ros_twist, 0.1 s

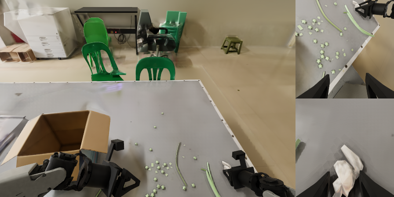R 474 -322 14, 66 14 -74, 21 -98 0, 42. L 351 103 212, 16 -76 -63, -57 -59 57, 49. Base. Camera 157 57 693, 78 0 -63, 0 -100 1

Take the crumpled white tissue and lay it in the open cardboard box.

right_twist: {linear: {x: 0.000, y: -0.001, z: -0.006}, angular: {x: 0.00, y: 0.00, z: 0.00}}
right_gripper: {position: 0.033}
left_twist: {linear: {x: -0.007, y: -0.003, z: -0.007}, angular: {x: 0.00, y: 0.00, z: 0.00}}
left_gripper: {position: 0.051}
cmd_vel: {linear: {x: 0.000, y: 0.000}, angular: {z: 0.00}}
